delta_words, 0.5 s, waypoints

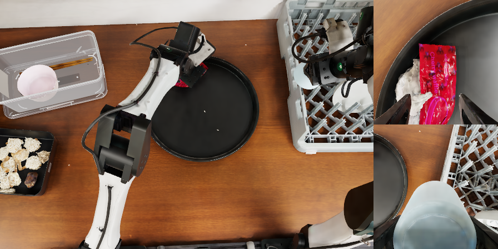R 327 653 406, -12 88 47, 97 1 23, 64. L 15 830 505, 21 88 42, 73 15 -67, 50. Camera 893, 0 93 37, 100 0 0

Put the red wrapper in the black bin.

R right 0 tipaway 0 close 5 L right 12 up 11 away 2 tipaway 1 tipright 2 open 1
